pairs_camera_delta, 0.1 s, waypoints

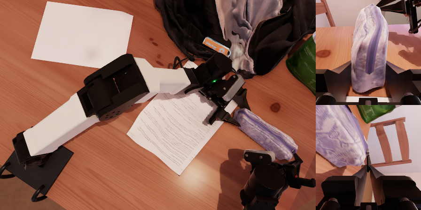R 362 156 661, 81 -33 48, 49 -8 -87, 6. L 253 41 742, 73 67 12, -64 74 -20, 46. Camera 753, 0 -23 -97

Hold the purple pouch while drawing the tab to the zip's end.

R: position x=+3 y=+4 z=+0 rotation rx=+2.2 ry=-1.8 rz=+3.1 grip=-6 | L: rotation rx=+0.0 ry=+0.2 rz=+0.3 grip=-44
